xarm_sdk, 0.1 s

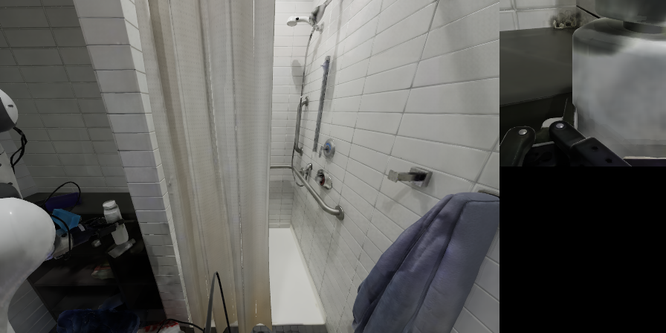R 480 352 465, 96 -20 -17, -20 -98 1, 80. Camera -20 -362 945, 93 15 -34, 16 -99 0
arm.set_servo_cartesian([479.8, 351.9, 465.4, 175.5, -80.0, -7.1])
arm.set_gripper_position(772)

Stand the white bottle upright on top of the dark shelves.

arm.set_servo_cartesian([481.4, 348.5, 543.0, 178.5, -80.0, -9.8])
arm.set_gripper_position(388)
